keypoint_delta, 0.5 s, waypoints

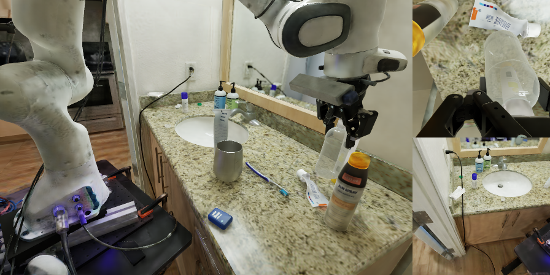R 339 219 461, 24 97 8, -27 -1 96, 60. Camera 392, 1 43 90, 100 -2 0

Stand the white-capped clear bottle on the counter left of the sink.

R484480496490499535513500459
